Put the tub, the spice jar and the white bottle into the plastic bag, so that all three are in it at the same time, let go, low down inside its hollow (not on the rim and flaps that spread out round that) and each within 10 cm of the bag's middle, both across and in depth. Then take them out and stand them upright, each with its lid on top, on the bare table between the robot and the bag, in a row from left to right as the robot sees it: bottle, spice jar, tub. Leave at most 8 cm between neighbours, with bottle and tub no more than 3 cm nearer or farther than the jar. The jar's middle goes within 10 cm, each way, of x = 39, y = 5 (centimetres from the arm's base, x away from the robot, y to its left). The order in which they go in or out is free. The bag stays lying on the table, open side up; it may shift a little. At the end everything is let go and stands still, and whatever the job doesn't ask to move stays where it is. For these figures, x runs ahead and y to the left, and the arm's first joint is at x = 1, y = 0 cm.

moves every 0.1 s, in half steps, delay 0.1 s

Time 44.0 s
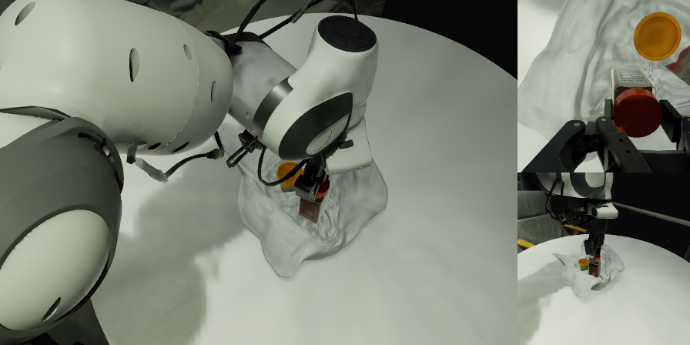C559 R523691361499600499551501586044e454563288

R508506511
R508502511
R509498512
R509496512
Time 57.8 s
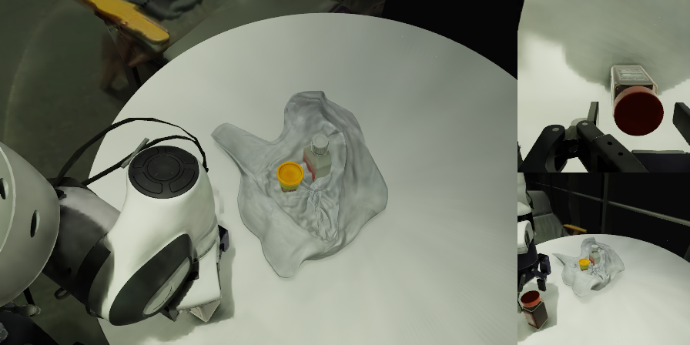C559 R476693316500600500553501585069e438537258

hold
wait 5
R500480498
R500460498
R519436523
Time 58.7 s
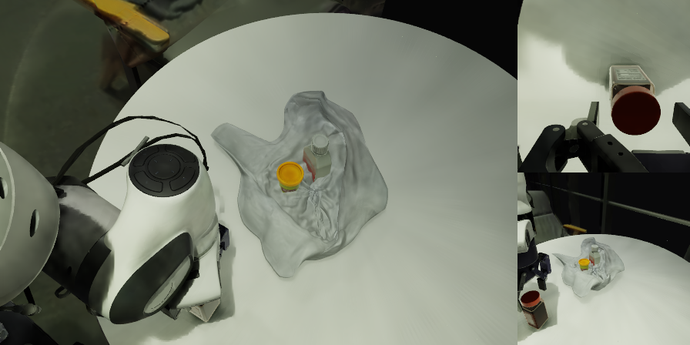C559 R476692317499600500552500585069e438537256

R538420545
R556436564
R566460572
R570486571495502497500
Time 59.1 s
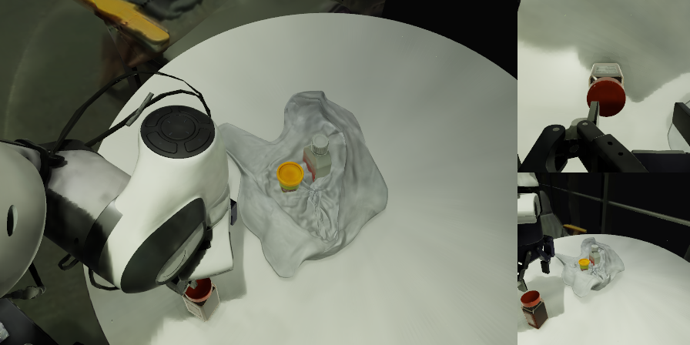C559 R480682324498600502552499585069e437535252

R553508550493500497500
R554522554493500497500
R556530564494500499500
R563530575494500499500
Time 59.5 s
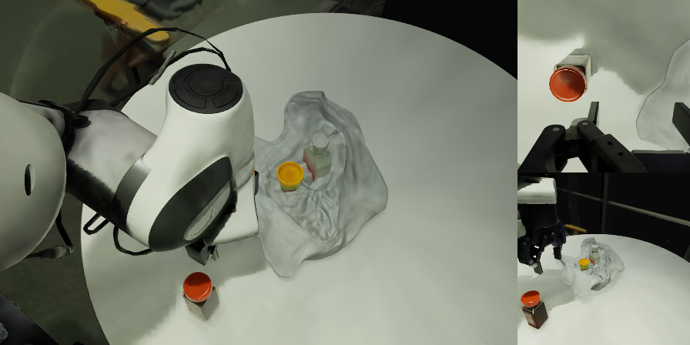C559 R487677333500600502553498585069e438537256

R552530561494500499500
R553530567494500499500
R554530571
R558526580
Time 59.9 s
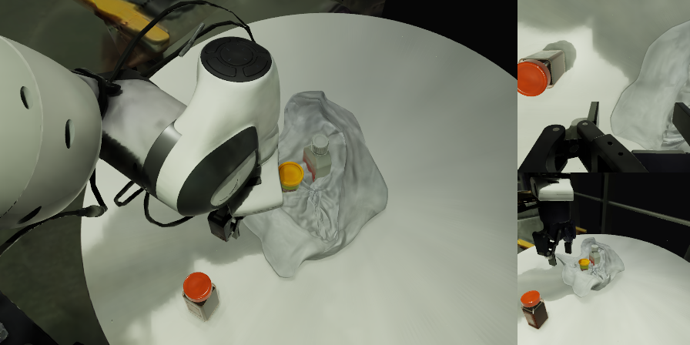C559 R496677342500600502553498585069e441541265

R548526563
R551530567
R554530571
R560530579
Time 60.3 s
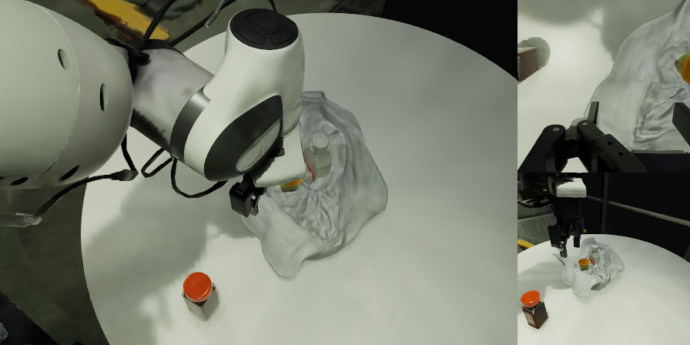C559 R502676350501600501553499585069e443544271

R548532565
R549534569
R552534573
R558532582
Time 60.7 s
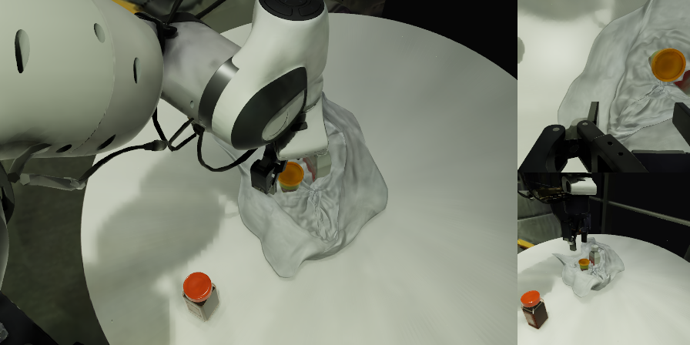C559 R509676359501600501553499585069e446549277

R546534566
R549536569
R549540567
R549538569
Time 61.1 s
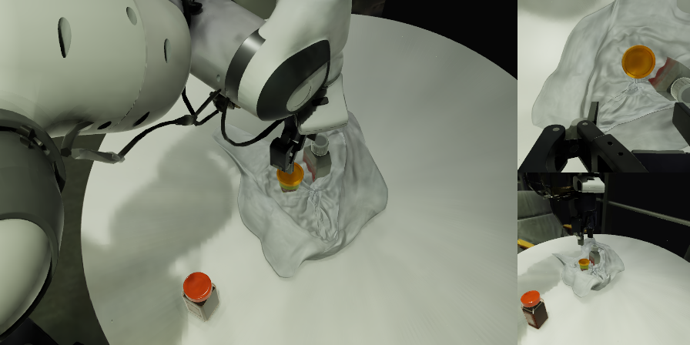C559 R516675368501600501553499585069e449555283

R541538561
R536544554
R530546545
R525546540
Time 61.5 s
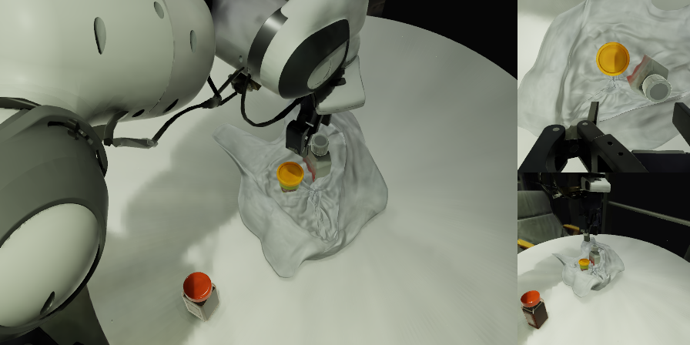C559 R521675376501600501553499585069e453562288

R521546534
R519544531
R514542526
R511546522
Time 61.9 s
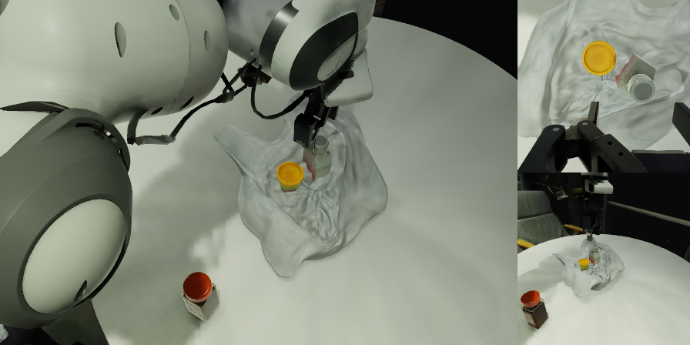C559 R524676379501600501553499585069e455566291

R510548520
R508552519
R505548515
R504544511
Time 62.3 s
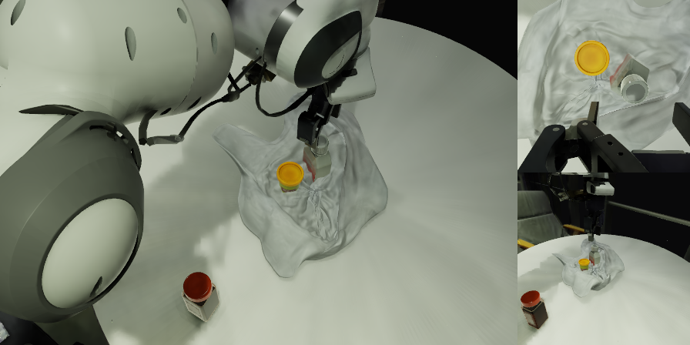C559 R526678381501600501553499585069e456569292

R502540508
R500538508
R499536506
R499536506
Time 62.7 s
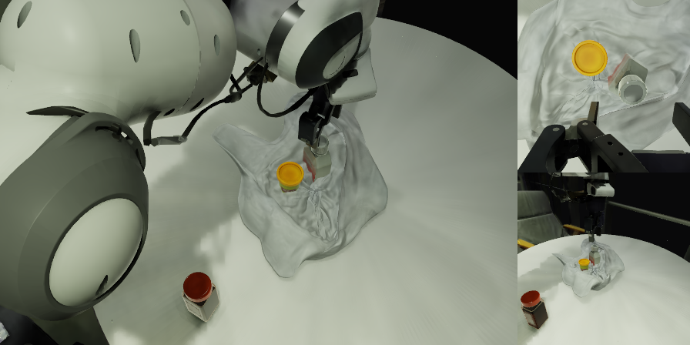C559 R526679382501600500553499585069e456571293

R501534506
R503526505
R503512504
hold
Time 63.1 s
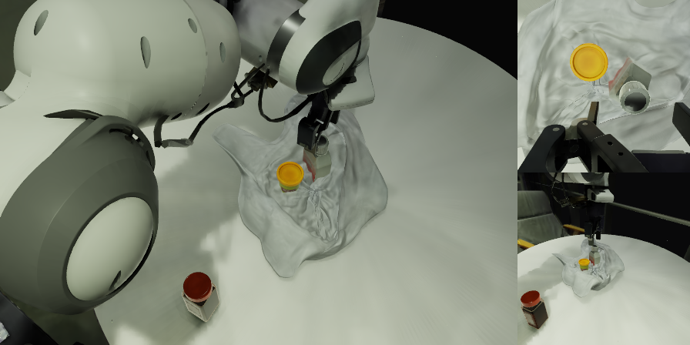C559 R526684382500600499553501585069e457573295

R500492500
R498492498
R497494496
R495496495
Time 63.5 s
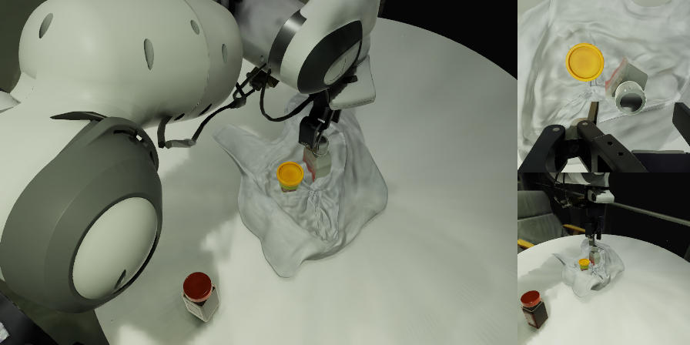C559 R526684383500600500553500585069e457574295

R497496495
R497496495
R497496495
R497496495
R497496495
R497498495
R497498495
R497500495
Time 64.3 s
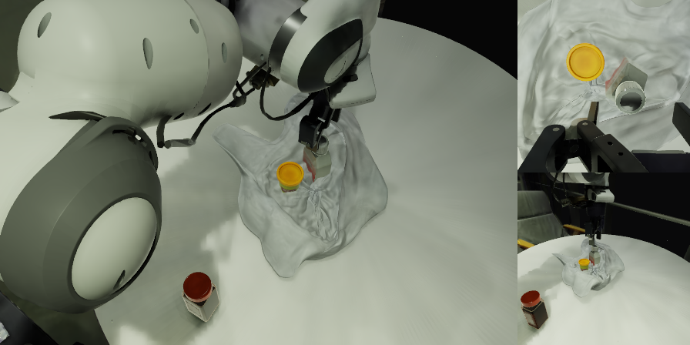C559 R526683383500600500553500585069e457574295

R497502495
R497502496
hold
hold
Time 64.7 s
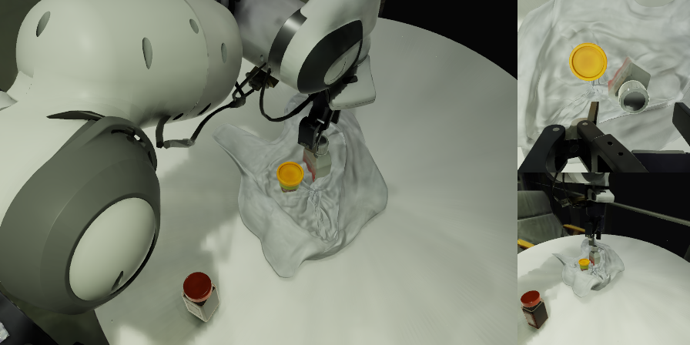C559 R526683382500600499553501585069e457573295

hold
R499514504
R498528502
R500534502
R503538504
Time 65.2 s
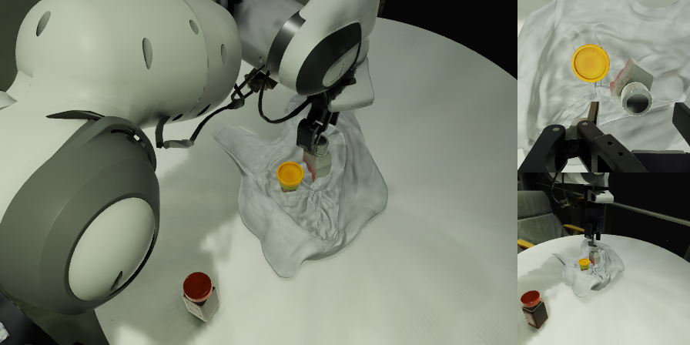C559 R525684382499600499553501585069e457573295

R506536507
R508536511
R509536512
R511530512
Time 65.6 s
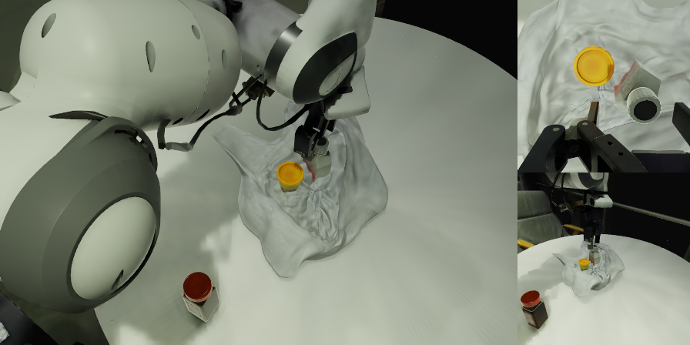C559 R524687381499600499553502585069e457574295

R511530512
R511530512
R511528512
R511524512
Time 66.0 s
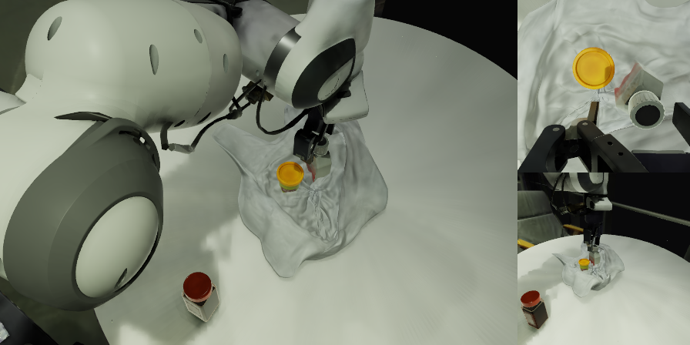C559 R524690381499600499553502585069e457575295

R511520512
R511518512
R511516512
R511514512
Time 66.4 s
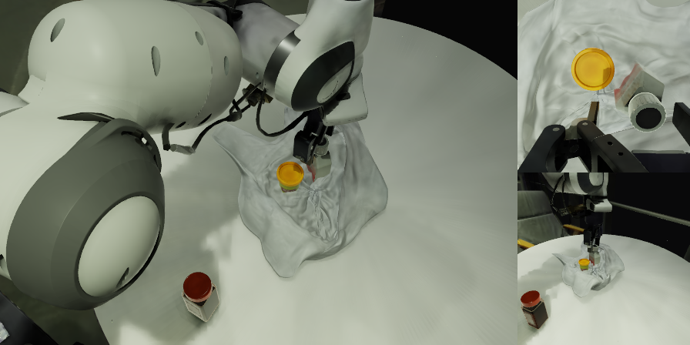C559 R524691381499600499553501585069e458575296

R510510510
R508504511502500500460
R506500509500500502460
R503498505500500502460
